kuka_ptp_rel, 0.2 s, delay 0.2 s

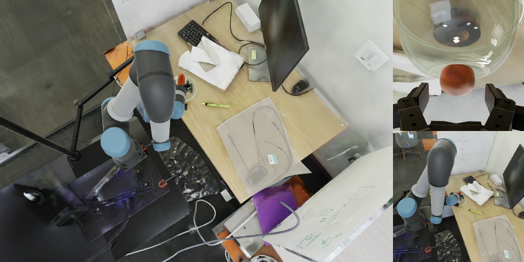R joints -207 -57 154 -205 -36 -247, 442 148 104, 53 63 -56, -76 65 1, 60. Camera 104 -432 1309, 19 24 -95, 79 -61 0

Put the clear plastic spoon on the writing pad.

PTP_REL {A1 5.63, A2 -8.64, A3 0.96, A4 0.91, A5 -6.71, A6 8.74}
GRIP(31.7)
